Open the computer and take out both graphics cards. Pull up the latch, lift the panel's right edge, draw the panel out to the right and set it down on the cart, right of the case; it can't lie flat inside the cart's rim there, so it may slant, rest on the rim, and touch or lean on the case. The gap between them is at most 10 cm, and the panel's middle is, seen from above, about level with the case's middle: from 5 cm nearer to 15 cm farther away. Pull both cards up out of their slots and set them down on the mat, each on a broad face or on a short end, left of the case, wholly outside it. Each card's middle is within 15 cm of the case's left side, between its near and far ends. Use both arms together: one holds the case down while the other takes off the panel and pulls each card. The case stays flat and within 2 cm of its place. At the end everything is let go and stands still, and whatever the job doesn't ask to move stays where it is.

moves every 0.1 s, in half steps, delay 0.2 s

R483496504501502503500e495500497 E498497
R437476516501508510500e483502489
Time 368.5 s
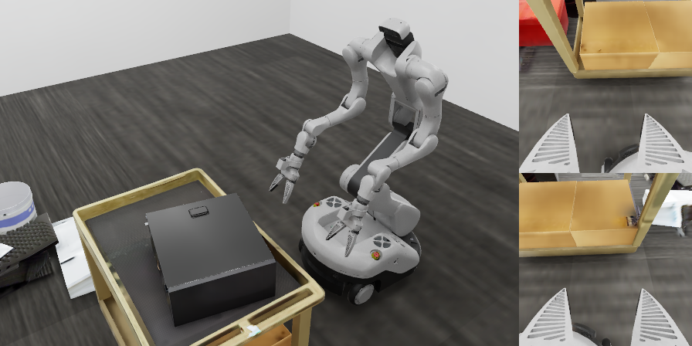C534 R521866730459587472447503585119e625760786 L587867636460588473445500583119e689760691 E500533

R371446537503516521500e464504479
R313414557504524531500e445502467
R271378577504532538500e429500456
R250342602504540545500e413494446
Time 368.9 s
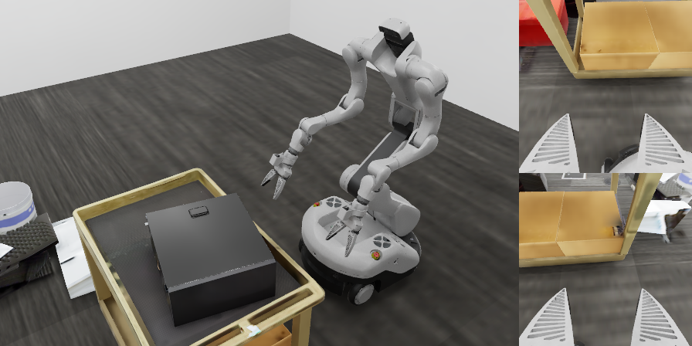C534 R504859736449583477454496589119e620760783 L586867636460588473445500583119e689760691 E500533

R244308629503546550500e403486439
R348376575500528529500e437488461
R362362591499532531500e431482460
R333310673500552540500e405468445
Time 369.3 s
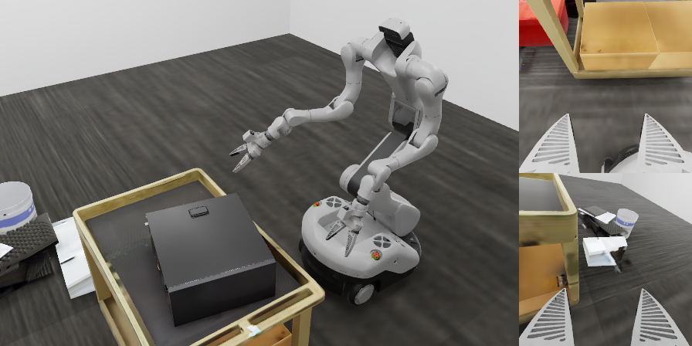C534 R454827761422563499485483597119e603758773 L586867636460588473445500583119e689760691 E500533

R384354613499536531500e431474460
R408354612496538528500e427464455
R414320695494558534500e401444443
R431294720491570539500e385422435
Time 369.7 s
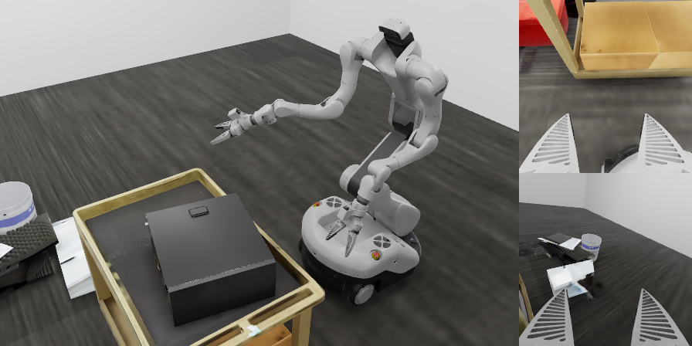C534 R432801788415547522515482597119e590753766 L587867636460588473445500583119e690760691 E500533

R478330698488570533500e390408438
R517368676483568527500e398396441
R544410641479564522500e408388447
R560444599476558515500e419380452
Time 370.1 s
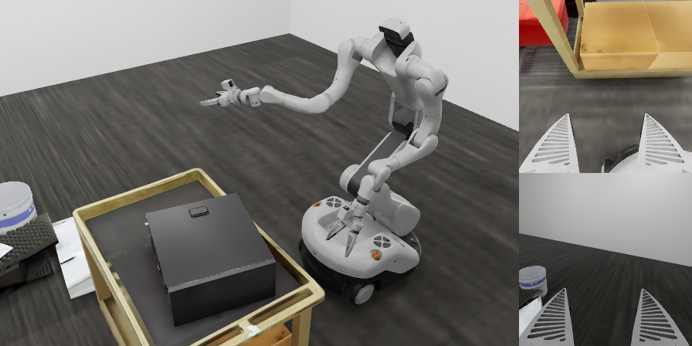C534 R426768835428531561563495577119e570739755 L587867636460588473445500583119e690760691 E500533

R568474554475554510500e432376458
R568492513472548506500e445376464
R558504473472540503500e456376469
R552508443471532500500e467380474
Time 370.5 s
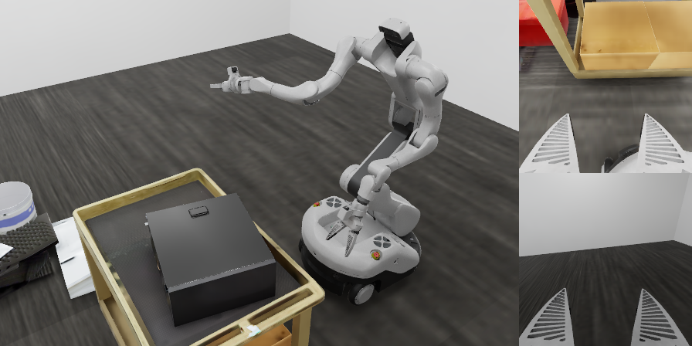C534 R442762857458539582590510542119e554716747 L587867636460588473445500583119e690760691 E500533

R539504418472526499500e478386479
R529498404475520498500e487394484
R520492401478514497500e493404488
R511484402481510500500e498416492
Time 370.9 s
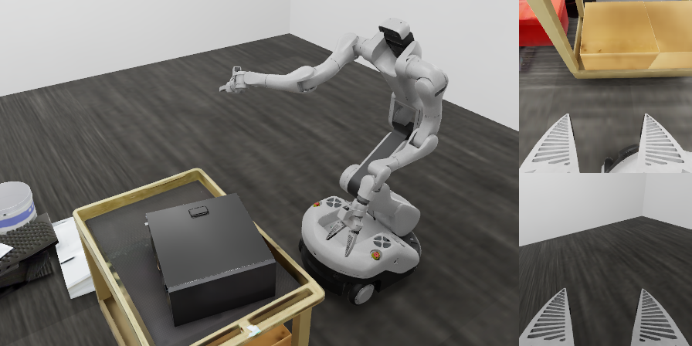C534 R457768845480557579598512516119e548692742 L587867636460588473445500583119e690760691 E500533

R506482411484508499500e502428494
R504480424488506500500e502442497
R501480443493502500500e505458496
R499484466494500501500e505474496
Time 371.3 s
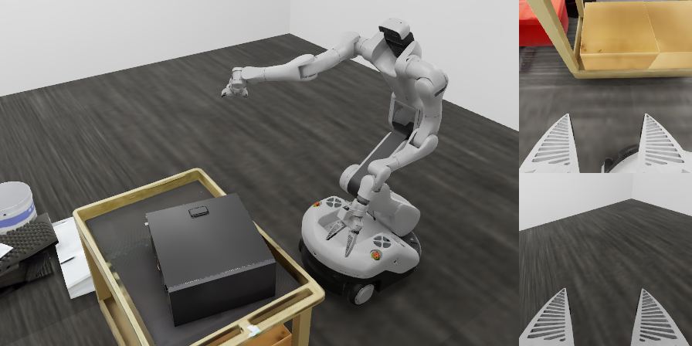C534 R461767828487567573599510508119e548678741 L587867636460588473445500583119e690760691 E500533

R497490486e501488498
R499496497
hold
hold
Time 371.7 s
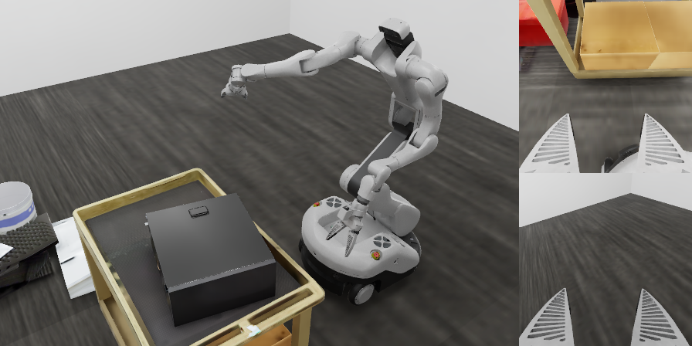C534 R460765823487568572599511508119e548674740 L587867636460588473445500583119e689760691 E500533

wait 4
L473492509502504504500e492502495
L398466536505514515500e470504483
L299424577508530532500e440506468
L224370619510544547500e412504452
L320404571504528531500e441500466
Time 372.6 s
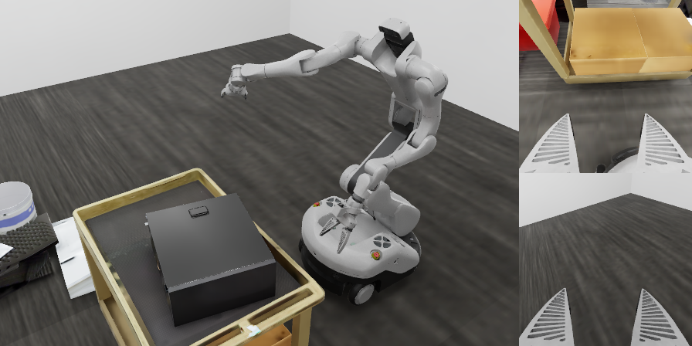C534 R460765823487568572599511508119e548674740 L567860645448584482455491589119e684760688 E500533

L314376594504536534500e426494459
L255312689508562546500e389484442
L329352623504542534500e419486456
L363344633503544533500e415474454
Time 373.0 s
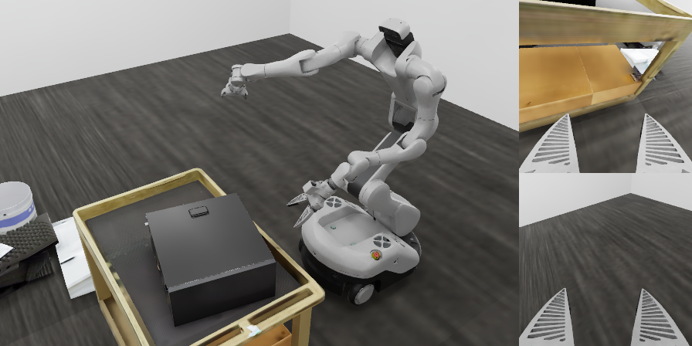C534 R460765823487568572599511508119e548674740 L528837671428569504485478596119e670759682 E500533

L360300734503574540500e383456441
L406350649499550531500e416464457
L447370633494548524500e419454456
L484362712491574525500e395432449
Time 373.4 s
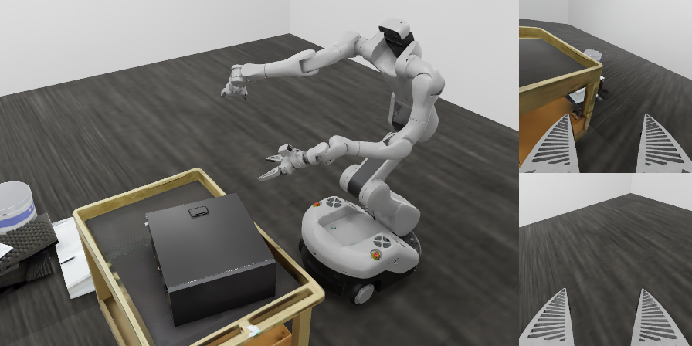C534 R461765824487568572599511507119e548674740 L497800711421547540533478592119e648752671 E500533

L514362705487582527500e386414445
L546412649481574518500e402410453
L560450601480562513500e418414461
L559474560480550509500e437424468
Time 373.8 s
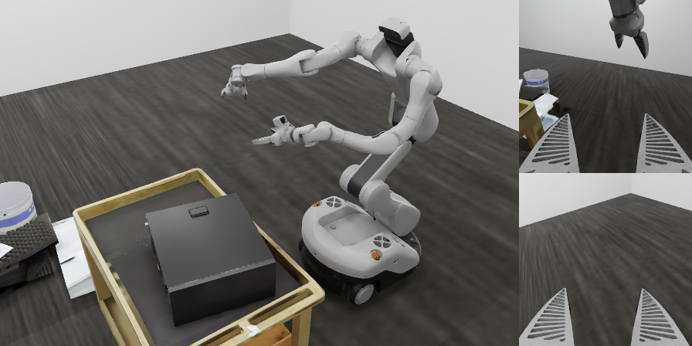C534 R460765823487568572599511508119e548674740 L504779754448543574579492560119e630739663 E500533

L546490525483536503500e457442479
L525494509490520501500e474462488
L506494502496506502500e490484493
L499496497
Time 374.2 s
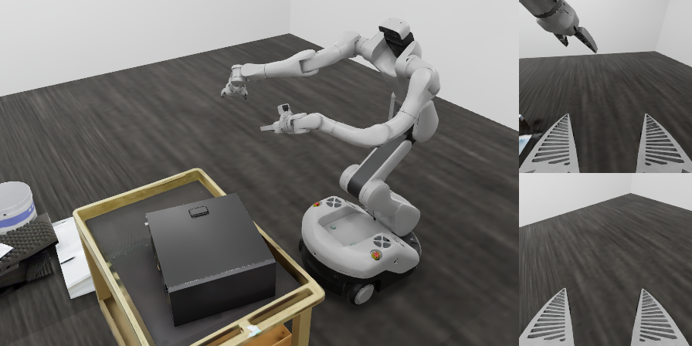C534 R460765823487568572599511508119e548674740 L515777763467550580592499538119e620728659 E500533

hold
hold
hold
hold
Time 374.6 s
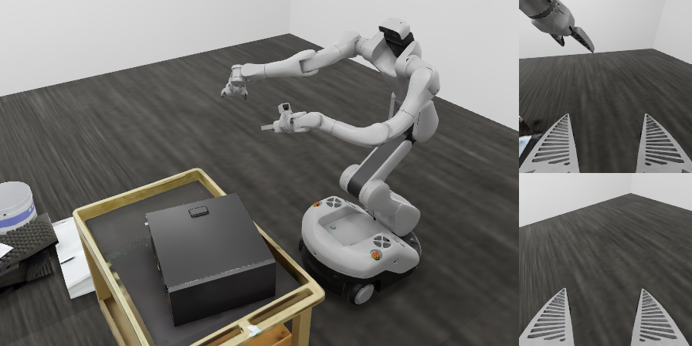C534 R460765823487568572599511508119e548674740 L515777763468550580593500537119e619727658 E500533

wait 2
B505502505
B509503509
B514505512
B518506514
B520507515
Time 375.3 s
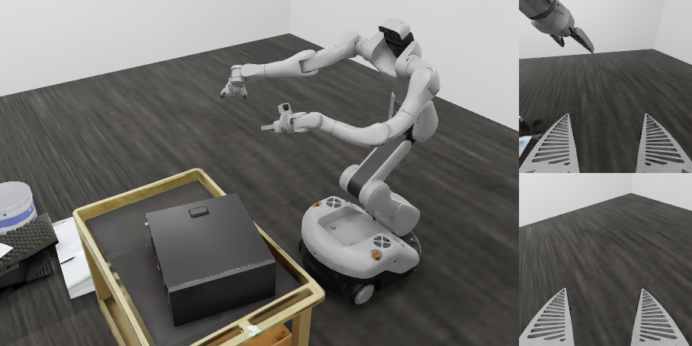C534 R459765822486568572599511508119e548674739 L515776762467550580593500537119e619727657 E500533

B520508515
B520508514
B520508514
B520508514
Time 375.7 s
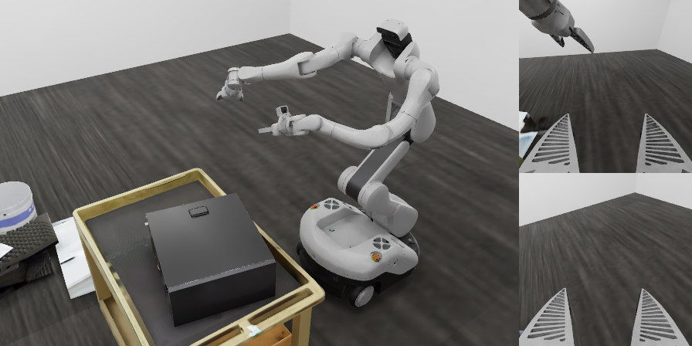C534 R454765811484568571599511512119e545674732 L511776754465550579591500540119e619727652 E500533

B521507515
B521507515
B521507514
B521508514
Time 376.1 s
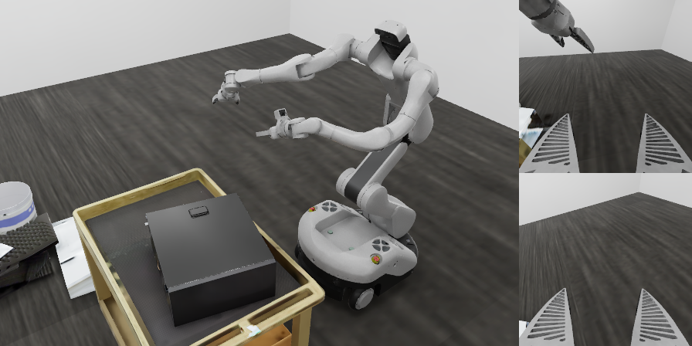C534 R450765803482568571598511514119e543674726 L508776747463550578590500543119e619727648 E500533

B520508514
B520508515
B520508515
B521507514
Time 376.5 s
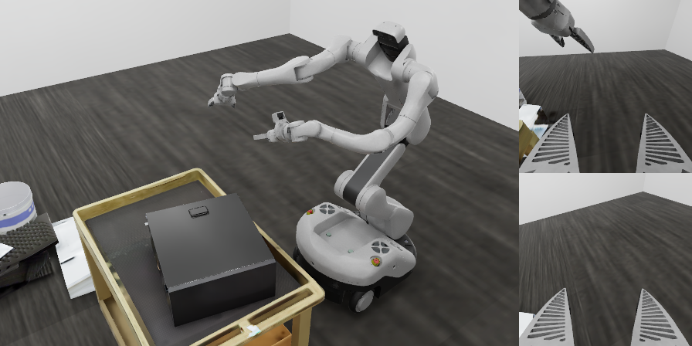C534 R444765792480568570598511517119e540674718 L505776738460550577589500546119e619727643 E500533

B521507514
B521507514
B521508514
B521508515
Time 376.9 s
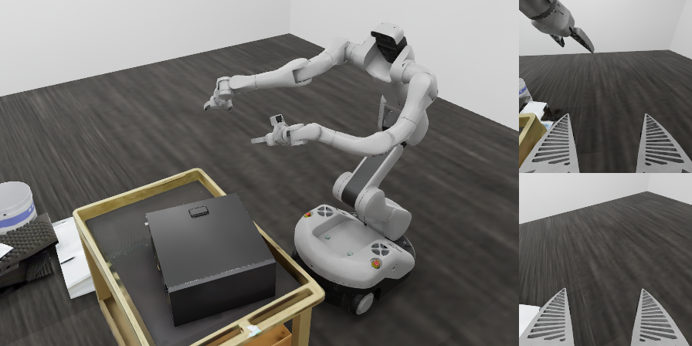C534 R441765784478568570597511520119e538674712 L502776731458550576588500548119e619727639 E500533

B521508515
B521508515
B520507514
B520507514
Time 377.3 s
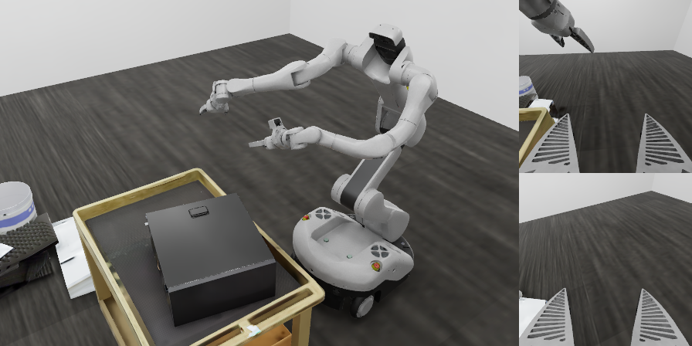C534 R436765772476568569597511523119e536674704 L499776722456550575586500551119e619727634 E500533

B520507514
B521507514
B521508514
B521508514
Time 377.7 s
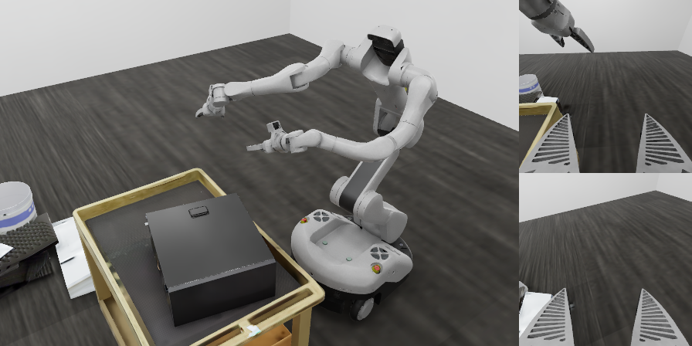C534 R433765764474568568596511525119e534674698 L497776715454550573585500553119e619727629 E500533

B521508515
B521508515
B521507515
B521507514
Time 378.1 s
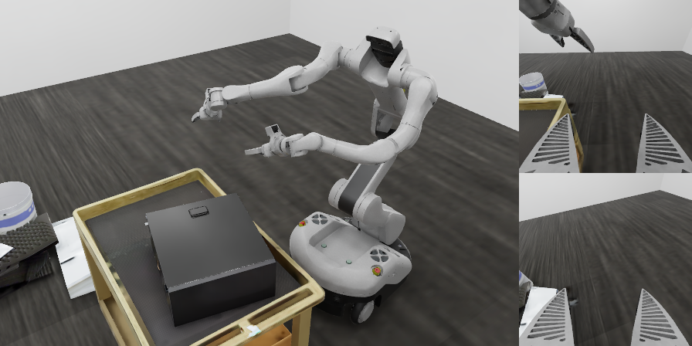C534 R429765754472568567595511528119e532674691 L495776706452550572583500555119e619727625 E500533

B520507514
B520507514
B520507514
B521507514
